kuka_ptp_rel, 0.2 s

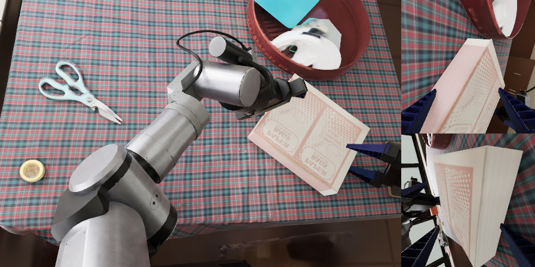R joints 3 -31 -25 -78 -94 85 -97, 287 -303 59, 48 71 -51, -29 -42 -86, 103. L joints -50 11 -39 -58 72 47 55, 422 -149 56, 18 -74 -65, 13 -64 76, 103. Camera 150 200 711, 28 -20 -94, -6 -98 19

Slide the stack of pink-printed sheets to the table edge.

R: PTP_REL {A1 2.92, A2 1.14, A3 -0.71, A4 -2.64, A5 -0.73, A6 -0.25, A7 -0.32}
L: PTP_REL {A1 0.87, A2 0.22, A3 -0.35, A4 -1.38, A5 0.22, A6 0.36, A7 0.80}
